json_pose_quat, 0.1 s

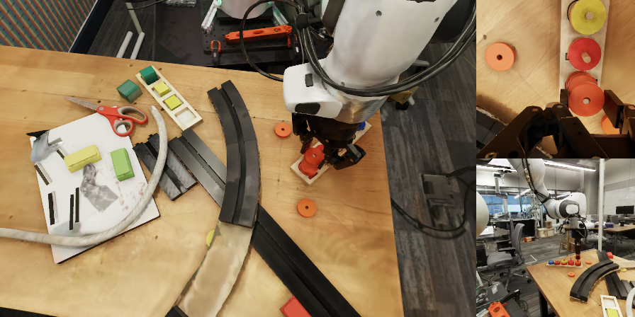R 568 99 67, 0 0 -100, 78 63 0, 36. Camera 805 -63 535, -45 3 -89, 5 100 0
{"arm": {"position": [0.568, 0.099, 0.067], "rotation": [0.002, -0.431, -0.902, -0.002], "gripper": 0.036}}

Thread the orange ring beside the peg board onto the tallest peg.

{"arm": {"position": [0.569, 0.099, 0.059], "rotation": [0.001, -0.431, -0.902, -0.001], "gripper": 0.000}}
